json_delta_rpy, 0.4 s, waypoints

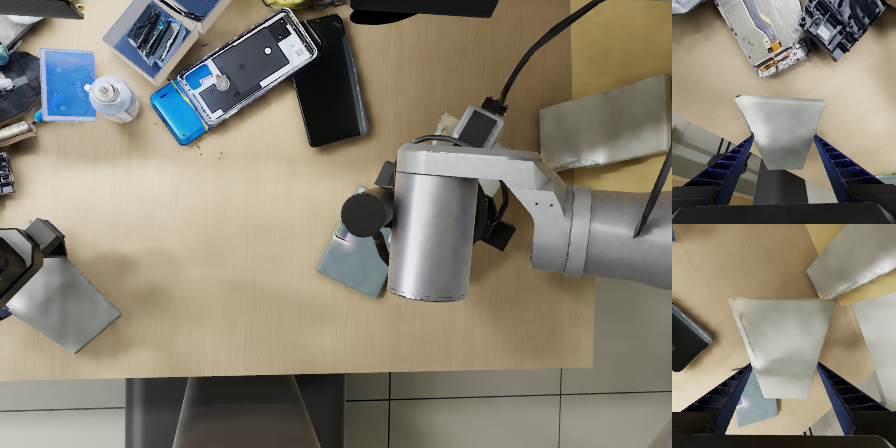R 295 -255 92, 13 -37 -92, -45 -85 28, 95. L 187 236 49, -12 -13 -98, 74 -67 0, 91. Camera 286 6 859, -3 -16 -99, 2 -99 16

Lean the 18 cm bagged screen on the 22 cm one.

{"right": {"position": {"x": 30.9, "y": -49.0, "z": 17.7}, "rotation": {"roll": -11.8, "pitch": -17.1, "yaw": -15.3}, "grip": 0.58}, "left": {"grip": 0.58}}
